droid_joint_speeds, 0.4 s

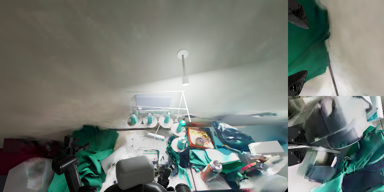R joints 37 -22 22 -129 -45 17 -59, 257 -213 13, 57 -26 -78, -46 -89 -4, 4. L joints -6 20 33 -117 -26 57 -78, 477 449 228, 76 -29 -58, -36 -93 0, 92. Camera -69 -56 1338, 68 0 -73, -2 -100 -2

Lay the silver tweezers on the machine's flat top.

[0.23, -0.07, 0.05, -0.34, 0.06, 0.02, -0.15, 1.00, 0.00, 0.00, 0.00, 0.00, 0.00, 0.00, 0.00, 0.00]
